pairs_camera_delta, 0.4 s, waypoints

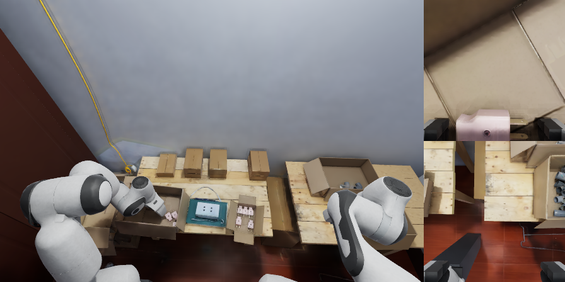R 501 303 799, -2 64 77, 100 3 0, 78. L -327 356 1157, -4 62 78, 82 47 -32, 77. Camera 1140, 0 -64 -77

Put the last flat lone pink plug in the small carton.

R: position x=+0 y=+0 z=+0 rotation rx=+0.0 ry=-0.1 rz=-0.1 | L: position x=+0 y=+0 z=+1 grip=-23
